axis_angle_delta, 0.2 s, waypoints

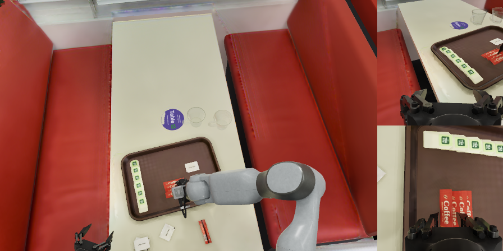R 473 73 23, 23 31 -92, 90 28 32, 35. L 293 337 125, 79 -20 -59, -25 -97 -1, 89. Camera 61 -6 1308, 50 3 -87, 4 -100 -1

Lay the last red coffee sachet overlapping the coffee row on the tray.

right position: -0.2 -0.1 1.0; rotation: -0.52 0.04 0.85 2.8; gripper: 3.6
